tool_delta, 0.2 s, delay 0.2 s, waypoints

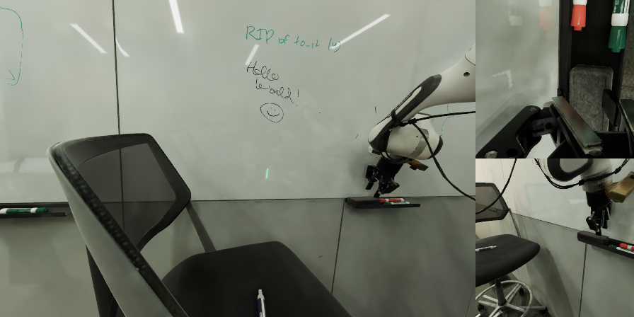R 592 234 793, -5 92 39, 16 40 -90, 45. Camera 403, 1 15 99, 100 -5 0

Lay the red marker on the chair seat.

R569501497508498500481
